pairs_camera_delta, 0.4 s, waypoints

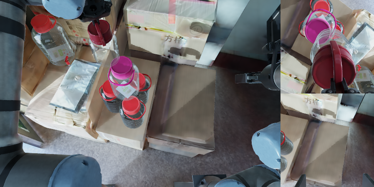R 382 -51 637, 2 -4 100, 100 -2 -2, 87. L -158 -256 645, -7 21 98, -94 32 -13, 13. Camera 1832, -2 -43 -90

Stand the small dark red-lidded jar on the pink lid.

R: position x=-1 y=-1 z=+0 rotation rx=-0.1 ry=-0.3 rz=+0.7 grip=+1 | L: position x=+58 y=+19 z=+7 rotation rx=+0.3 ry=+0.0 rz=+0.0 grip=-13
